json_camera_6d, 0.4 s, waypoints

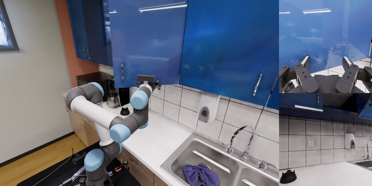R 76 -70 855, 28 -37 89, 96 11 -26, 70. Camera 872, 0 -92 -38
{"arm": {"position": [0.076, -0.070, 0.855], "rotation": [-0.001, -0.924, -0.382, 0.960, 0.106, -0.258], "gripper": 0.070}}

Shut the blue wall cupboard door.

{"arm": {"position": [0.070, -0.083, 0.887], "rotation": [-0.003, -0.925, -0.381, 0.936, 0.132, -0.328], "gripper": 0.070}}
